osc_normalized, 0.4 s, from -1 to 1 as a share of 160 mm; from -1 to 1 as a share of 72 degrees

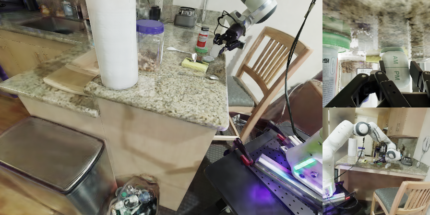R 569 -21 42, -19 86 -48, -98 -21 0, 42. Camera 33 631 329, 63 -41 -66, -49 -87 8

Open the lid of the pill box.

[0.000, 0.002, 0.001, 0.000, 0.000, 0.000, 0.26]
